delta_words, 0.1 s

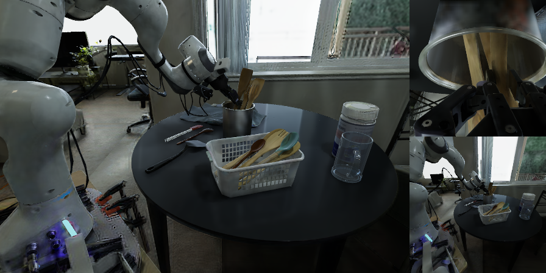R 130 331 980, 59 77 23, -39 2 92, 23. Camera 499, -2 46 89, 100 3 0

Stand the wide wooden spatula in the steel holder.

R left 1 down 1 tipaway 0 open 14
